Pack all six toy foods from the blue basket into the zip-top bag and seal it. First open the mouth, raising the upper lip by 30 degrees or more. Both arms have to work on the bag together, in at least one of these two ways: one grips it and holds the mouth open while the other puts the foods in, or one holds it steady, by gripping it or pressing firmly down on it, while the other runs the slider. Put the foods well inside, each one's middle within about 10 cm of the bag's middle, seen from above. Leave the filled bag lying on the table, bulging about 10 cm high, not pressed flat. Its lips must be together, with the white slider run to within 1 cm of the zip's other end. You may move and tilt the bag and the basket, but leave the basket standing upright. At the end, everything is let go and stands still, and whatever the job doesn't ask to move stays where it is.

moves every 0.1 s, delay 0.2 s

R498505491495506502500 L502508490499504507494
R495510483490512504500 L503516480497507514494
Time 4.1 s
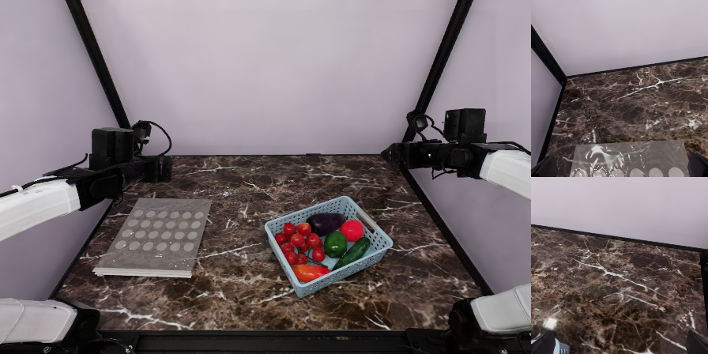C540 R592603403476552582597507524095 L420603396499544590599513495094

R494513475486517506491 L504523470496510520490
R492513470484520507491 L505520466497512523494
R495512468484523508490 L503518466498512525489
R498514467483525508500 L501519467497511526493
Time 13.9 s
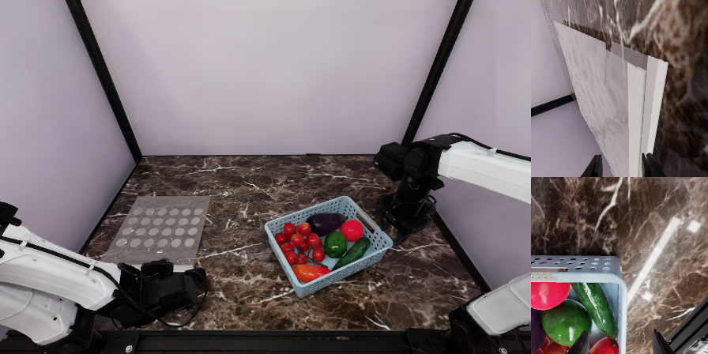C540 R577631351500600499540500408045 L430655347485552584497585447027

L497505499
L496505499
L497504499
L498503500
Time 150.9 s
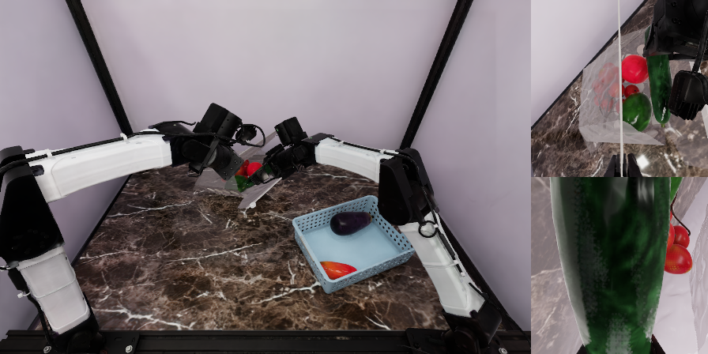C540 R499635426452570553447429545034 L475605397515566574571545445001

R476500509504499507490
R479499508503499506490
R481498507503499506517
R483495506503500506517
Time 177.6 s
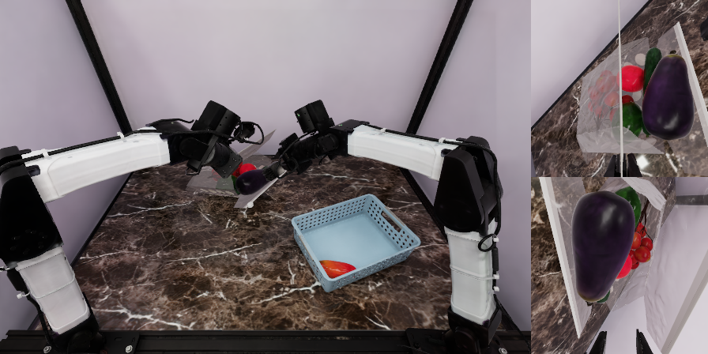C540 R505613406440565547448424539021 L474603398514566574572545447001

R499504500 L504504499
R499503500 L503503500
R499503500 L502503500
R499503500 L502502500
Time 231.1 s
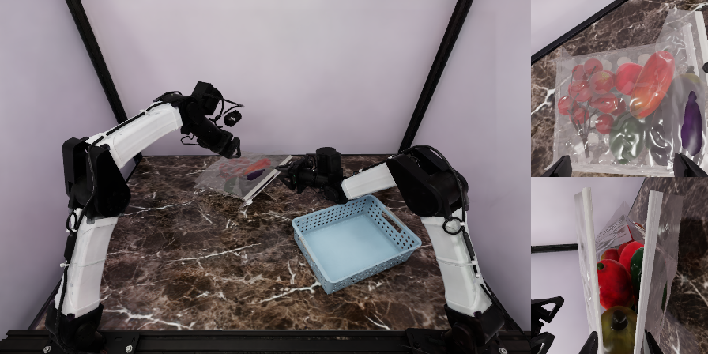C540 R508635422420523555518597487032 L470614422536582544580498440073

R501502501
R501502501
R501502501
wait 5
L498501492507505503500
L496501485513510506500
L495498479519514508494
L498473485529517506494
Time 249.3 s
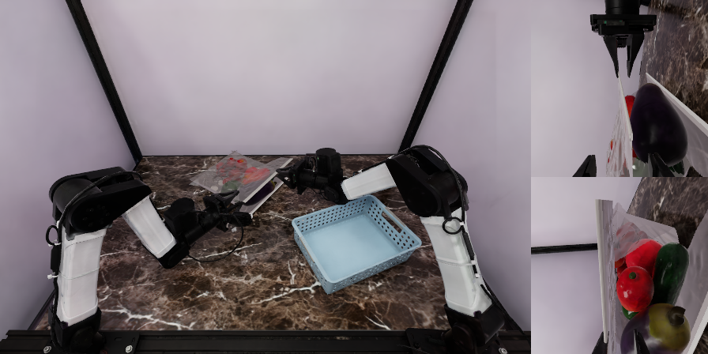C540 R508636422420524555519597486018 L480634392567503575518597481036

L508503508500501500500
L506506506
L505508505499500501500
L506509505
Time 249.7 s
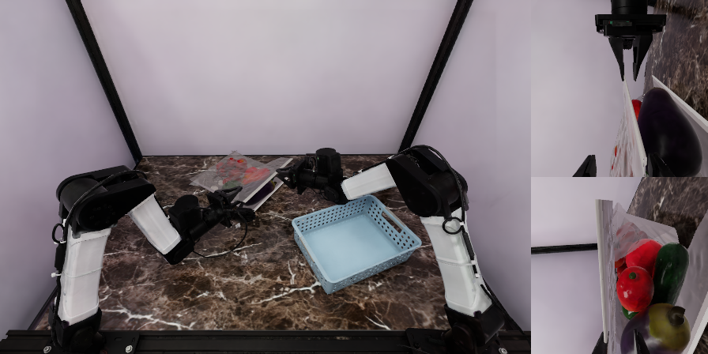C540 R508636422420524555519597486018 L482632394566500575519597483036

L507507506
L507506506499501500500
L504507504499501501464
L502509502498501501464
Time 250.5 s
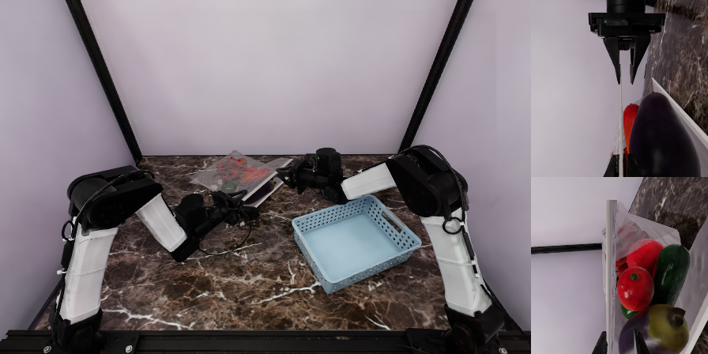C540 R508635422420523555519597487018 L484634396567500574519597483001

L501502500
L501502500
L501502500
L501502500
L500502500
L500502500
L500502500
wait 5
R509498494
R517494488
R525492482499500500508
R530489479500500500508
R530489479501500500510 L497493502
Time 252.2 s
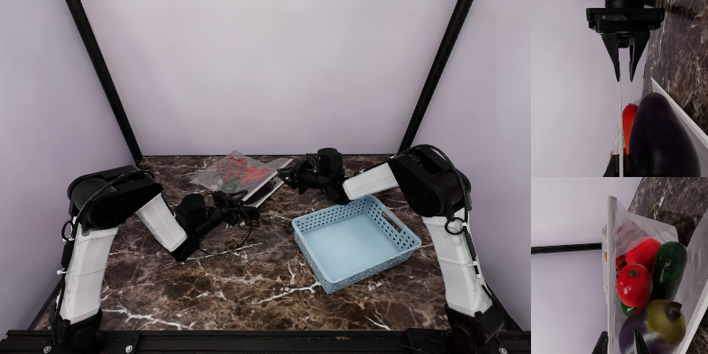C540 R513634419421525556519597485022 L484634396567501574519597482002

R528491478501499500505 L494484504499500499500
R518496483 L490475504498500497500
R509499489 L488467502497501495500
R502502494502498500500 L483461500496501491500
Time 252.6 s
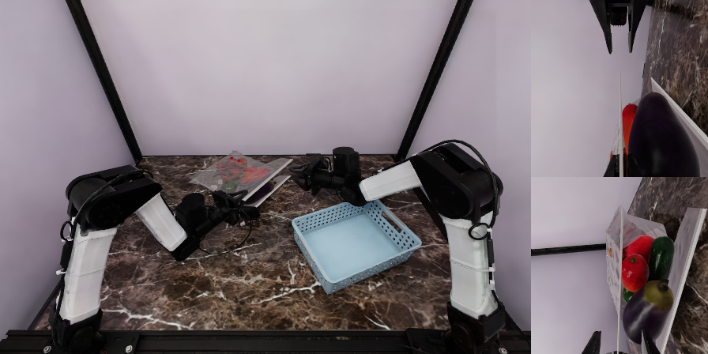C540 R521630415421524557519597484029 L484632397567503574517596480002

R500506494 L479457498496500488500
R501506494 L476456495495499486500
R501506494 L476456493495500484500
R501506495 L475456491495500482500
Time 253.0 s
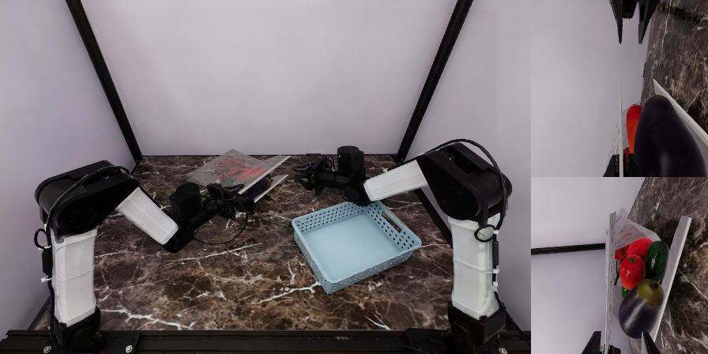C540 R521629414421524556518597485029 L480626397567505574521594474002

R500503497 L475457490495500481500
L481464491497501484500
L482466492497501485500
L484468493498501485500
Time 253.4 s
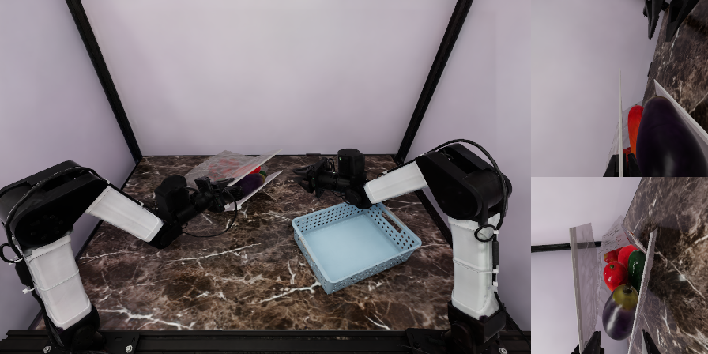C540 R521630413420523556519597486029 L473619395565505575532588466002

L483469493498501485500
L485471494500501487500
L487473496501501488500
L488474496502501489500
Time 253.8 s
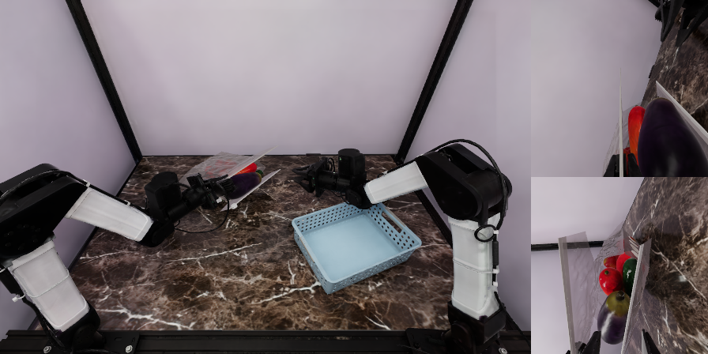C540 R521630413420523556519597487029 L470615394565504576540583460002

L488474496502501489500
L487474496502501489500
L486473497502500488500
L486473497502500489500
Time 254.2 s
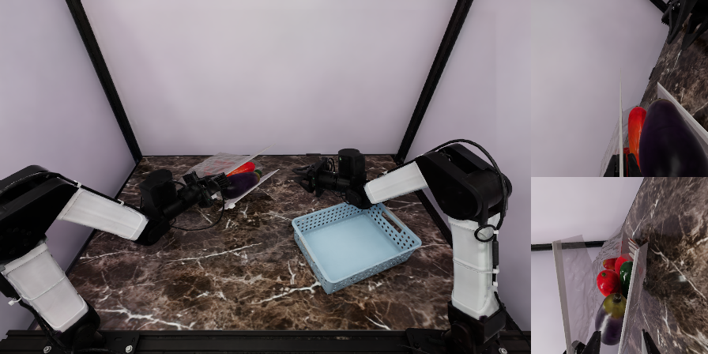C540 R521630413420523556519597487029 L468614395566504575544579457002

L489475496503501490500
L492477496504501492500
L494479496505501493500
L495480495506501494500
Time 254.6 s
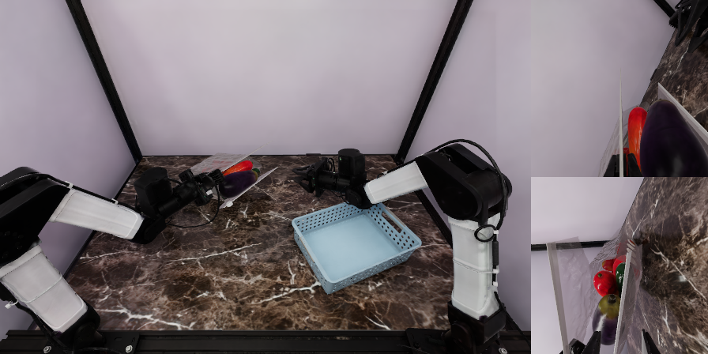C540 R521630413420523556519597487029 L466612395565503576548576455002

L495479496506501494500
L495479496506501494500
L495479497506500495500
L496479498507500495500
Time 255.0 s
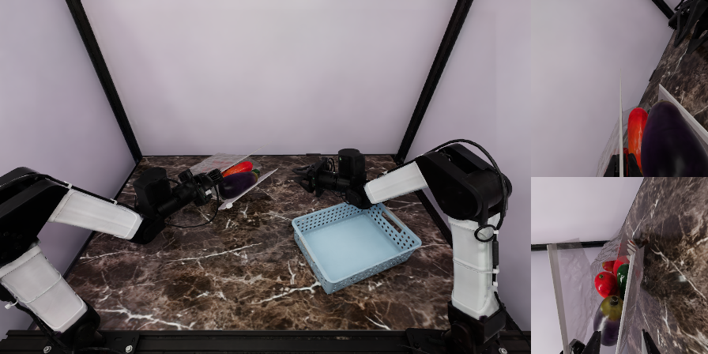C540 R521630413420523556519597487029 L465612394566504575548575454002

L499481498507500496500
L500484499506500497500
L501488499505500498500
L501492499503500499500
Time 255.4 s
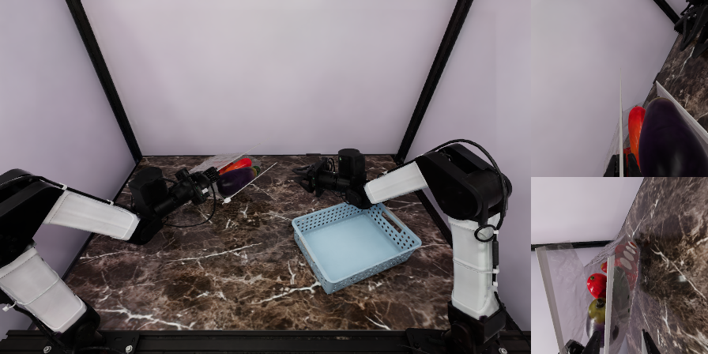C540 R521630413420523556519597487029 L464609394565499576551575457001

L501495499
L501498500
hold
hold
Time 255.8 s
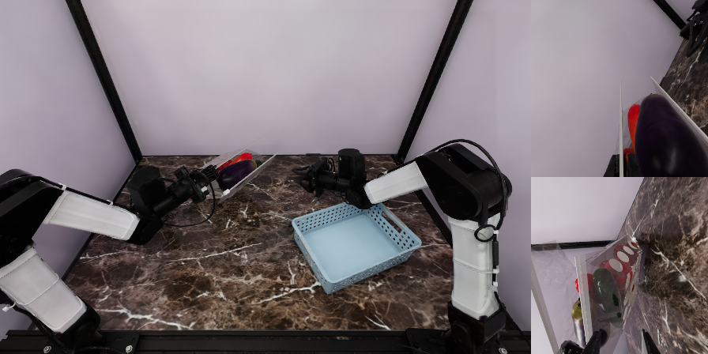C540 R521630413420523556519597487029 L464607394565496576552575459001

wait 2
L501508499
L501515498
L493512504497500497500
L484510511494500494500
L478506517491500491500
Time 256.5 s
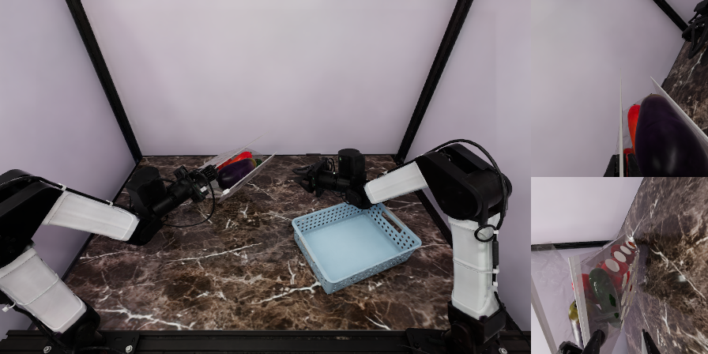C540 R521630413420523556519597486029 L464607393565494575553575460001

L474503520489500488500
L476501521488501486500
L479498521487502485500
L481496522487503484500
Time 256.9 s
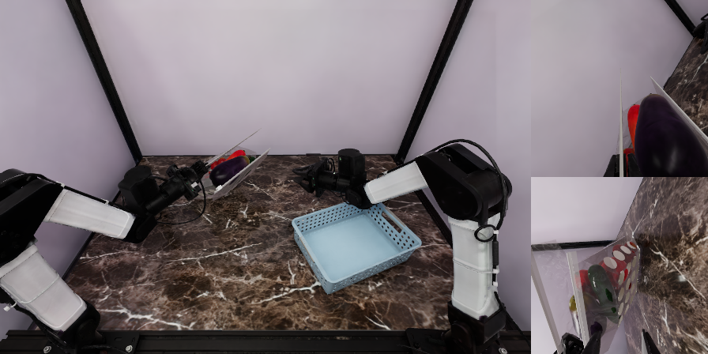C540 R521630413420523556519597486029 L455607398563494577561566456001

L480497523487503484500
L479502523486503484500
L478506523484503485500
L478506524484503485500
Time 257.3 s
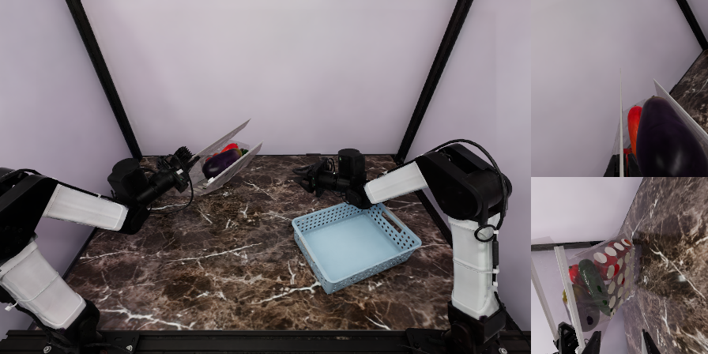C540 R521630413420523556519597486029 L447603404562491578570552451002

L478504524485503484500
L478505525485503484500
L477508524484503484500
L477508524484503484500
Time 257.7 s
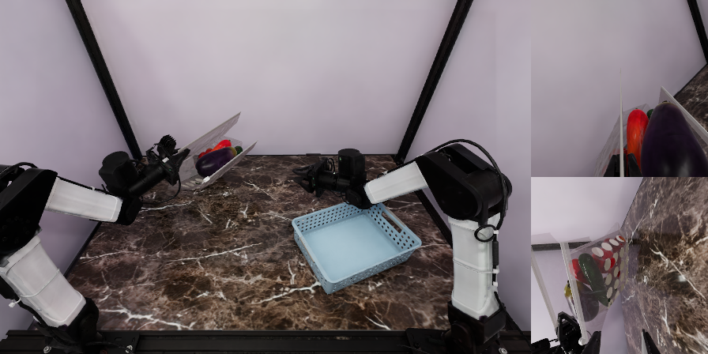C540 R521630413420523556519597486029 L440601409561489578575540447002

L476506524484502484500
L477507524485502485500
L480510522485502487500
L483514520485502488500
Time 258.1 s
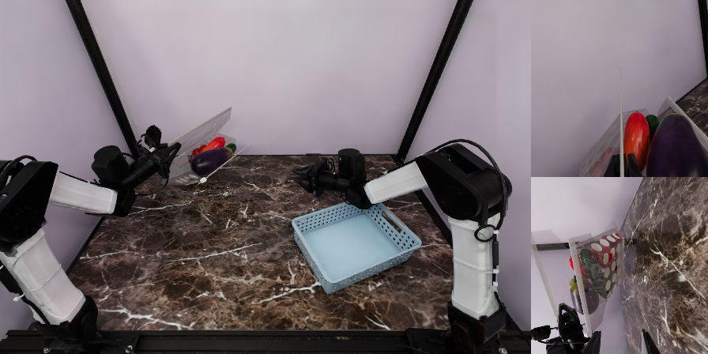C540 R521630413420523556519597486029 L433599415560488579579524444002

L489516515487502491500
L491517514488502492500
L491516514489501493500
L490515515489500493500
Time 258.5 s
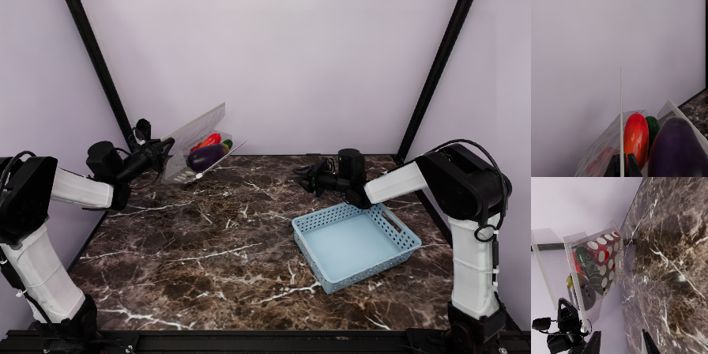C540 R521630413420523556519597486029 L429599418561487578579514441002

L488514515490499494500
L488514515490499494500
L488515515490500494500
L489516515490500494500
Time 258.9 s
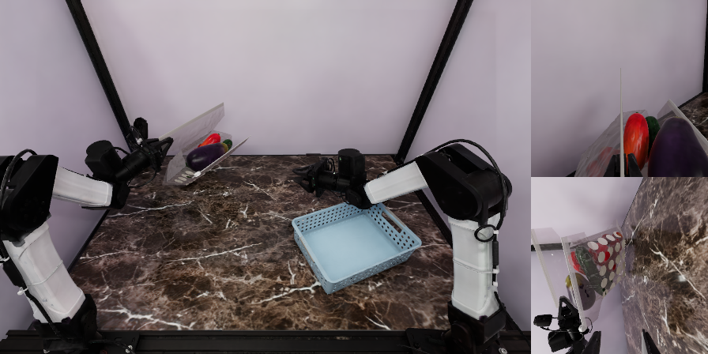C540 R521630413420523556519597486029 L427599419560487579580509440002

L492517513490500495500
L494516511491499496500
L496515509492499497500
L496514509493499497500
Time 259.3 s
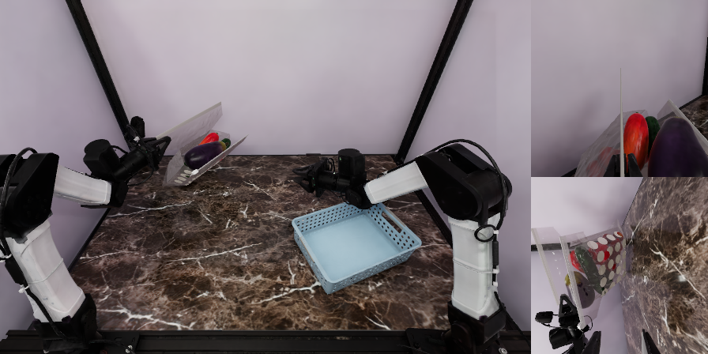C540 R521630413420523556519597486029 L425599420560487579580506440002

L496514509493499498500
L496514509493499498500
L496514509493499498500
L496511507494499498500
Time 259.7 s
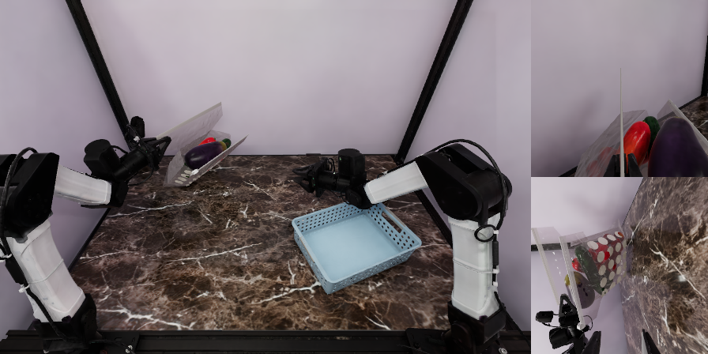C540 R521630413420523556519597486029 L425600421561488579580504439002

L497510504495499499500
L497511502495499499500
L498510502496499500500
L498510501496499500500
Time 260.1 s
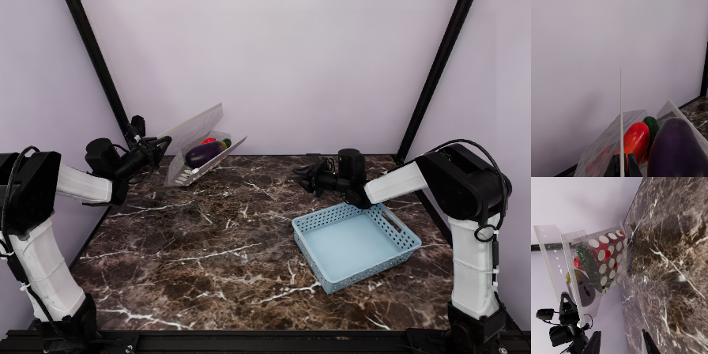C540 R521630413420523556519597486029 L425600422561489579579503439002

L498510501496499500500
L498510501496499500500
L498510501496499500500
L498509501496499500500
L498509501497499500500
L498509501497499500500
L498508501497499500500
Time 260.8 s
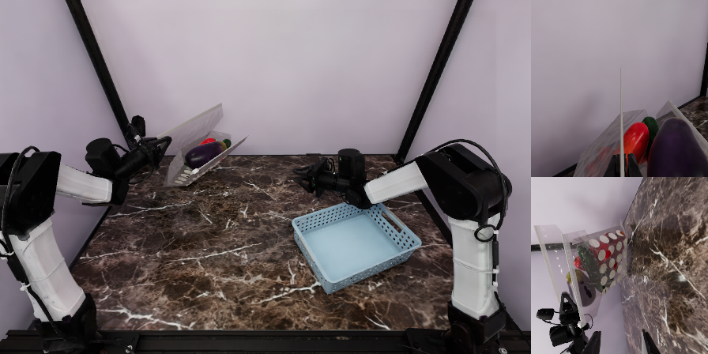C540 R521630413420523556519597486029 L425600422561489579579502439001

L498507501
L499506501
L499505500
L499503500
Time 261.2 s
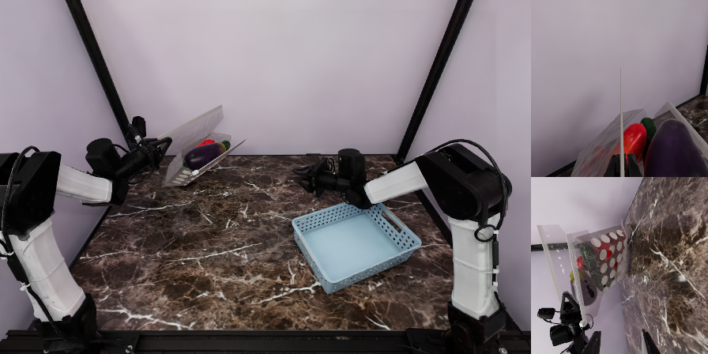C540 R521630413420523556519597486029 L425602422560491579579501439001

L499503500
L499502500
hold
hold
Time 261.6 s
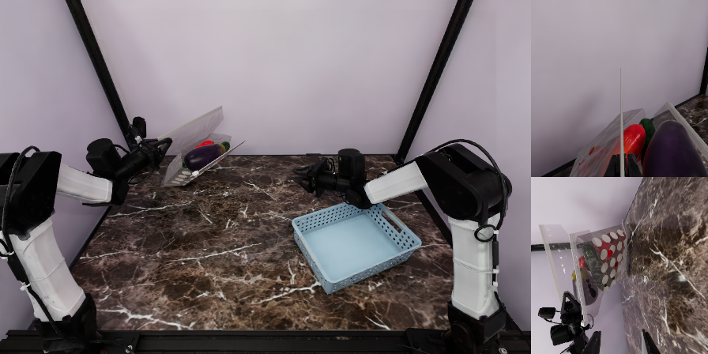C540 R521630413420523556519597486029 L425602423560491579579501439001

hold
hold
hold
hold
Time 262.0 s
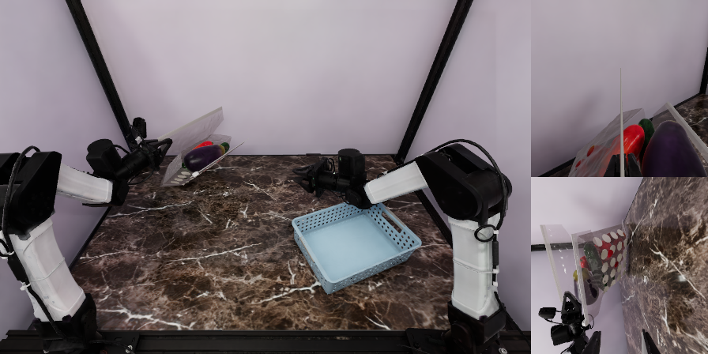C540 R521630413420523556519597486029 L425603422560491579580501439001

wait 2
L500494500499500498500
L501488499498500496500
L501485499494500490500
L501483499490500485500
L501481499486501479500
L503481498483503476500
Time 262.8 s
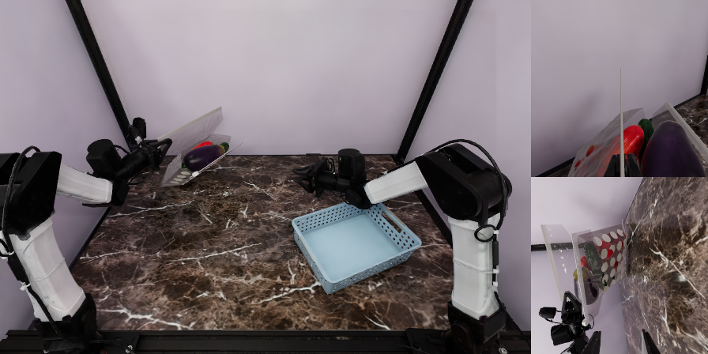C540 R521630413420523556519597486029 L424602423558491581581498441001

L506483497481505473500
L510486496479507471500
L514491495478509469500
L517495495477510468500
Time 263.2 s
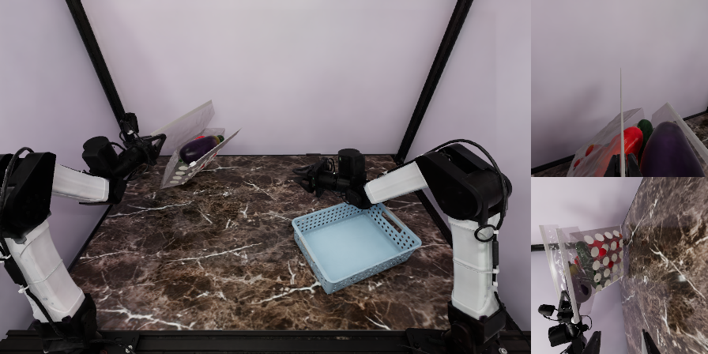C540 R521630413420523556519597486029 L419598425550489586584481449001

L519501495476512467500
L522505494475513466500
L524510494475514466500
L525514493474515467500
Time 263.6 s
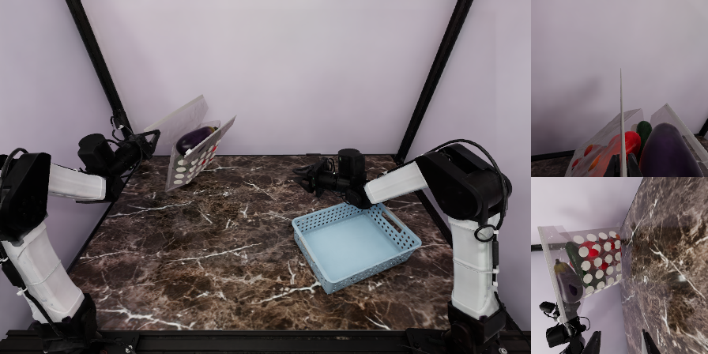C540 R521630413420523556519597486029 L416596426545487589579460454002

L527515493477515472500
L528515492480515479500
L529515492484515485500
L529513491488515489500
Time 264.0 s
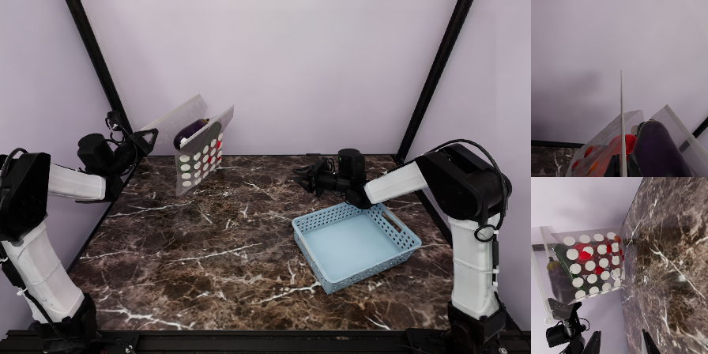C540 R521630413420523556519597486029 L415596426542488590568439460002

L530511491489514492500
L530510491491514493500
L529509491493514495500
L529508491494514496500
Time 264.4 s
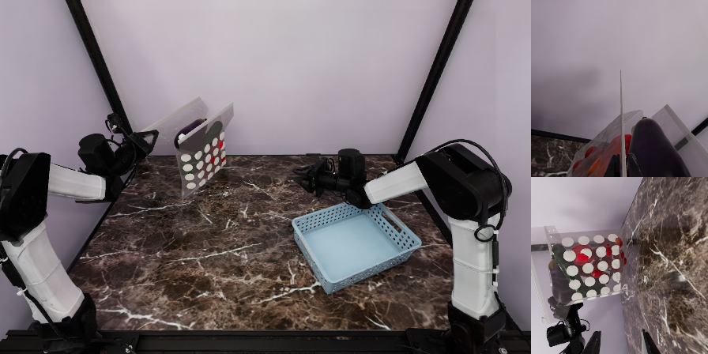C540 R521630413420523556519597486029 L415598426542490590564432463001

L527507491495513497500
L522505491496512499500
L517504492498510500500
L514503493499508501500
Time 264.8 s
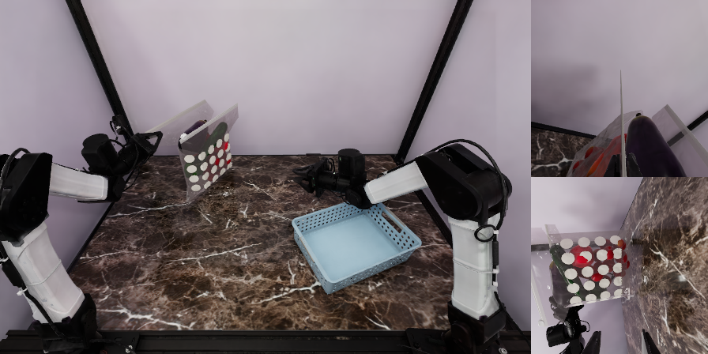C540 R521630413420523556519597486029 L418599426546492588559429463001

L512502494499507502500
L511502494500507502500
L510502494500506502500
L510501494500506502500
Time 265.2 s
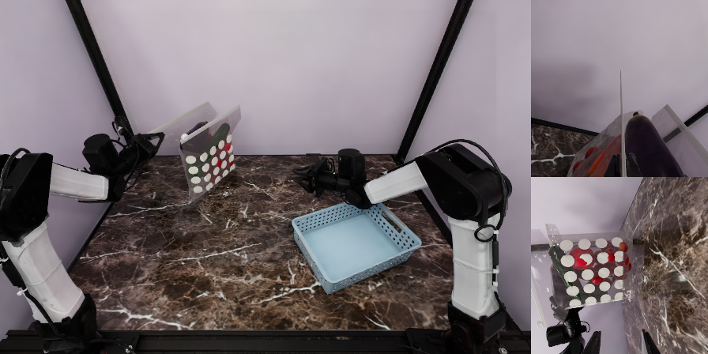C540 R521630413420523556519597486029 L419599425547493588558428463001

L509501495500506502500
L509501495500506502500
L508501495500505502500
L506501496500504502500
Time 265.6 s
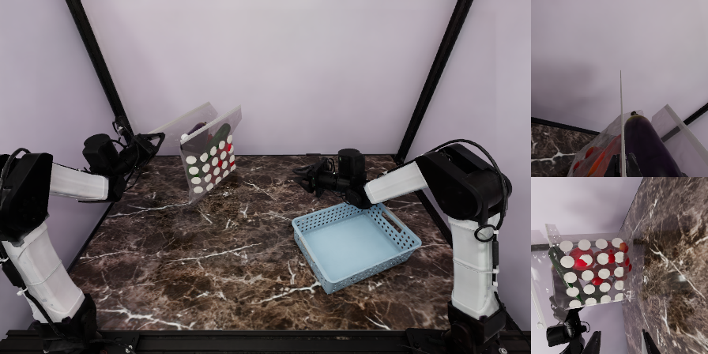C540 R521630413420523556519597486029 L420599425549493587557428461001

L503500498
hold
hold
hold
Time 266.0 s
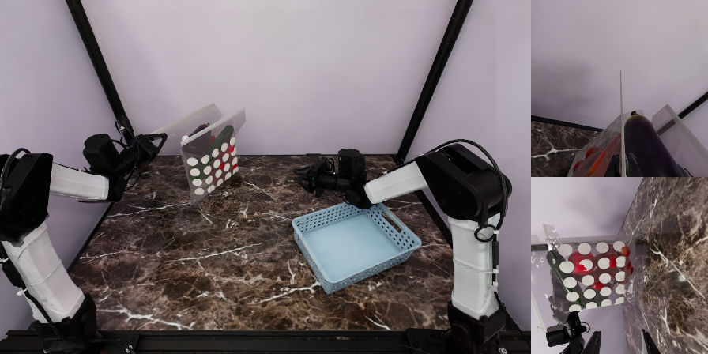C540 R521630413420523556519597486029 L422599424552493585556428459001

hold
L498498501505499507500
L497496502510500514500
L495496503514499519500
L493495505517499524500
L489498507519497526500
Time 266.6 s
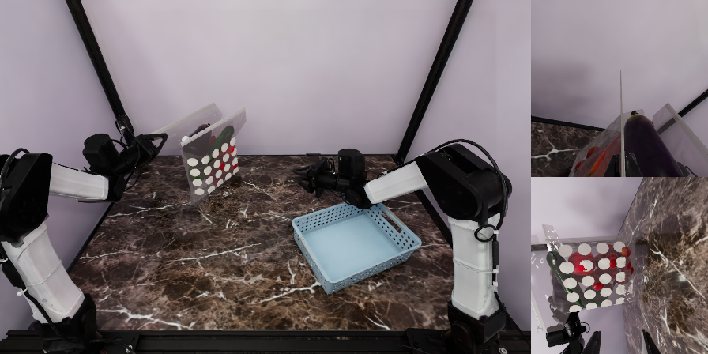C540 R521630413420523556519597486029 L423598423555492583560434454002

L486500509520497527500
L485502510521497527500
L485506511520497527500
L486507510515496521500
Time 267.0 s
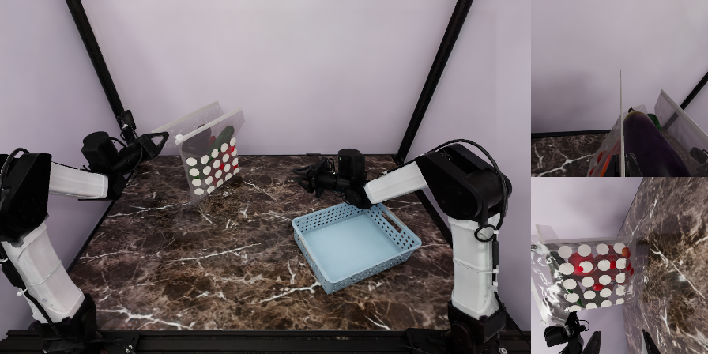C540 R521630413420523556519597486029 L423597424558491581571456444002

L487507508511496515500
L487507508506496509500
L487507508504495506500
L487507508503496504500
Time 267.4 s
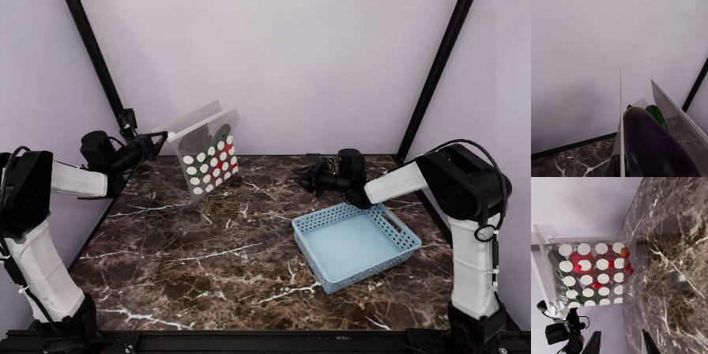C540 R521630413420523556519597486029 L423597424560491580575470440002

L488507508502496503500
L486507508502495503500
L487507508502496502500
L487507508502496502500
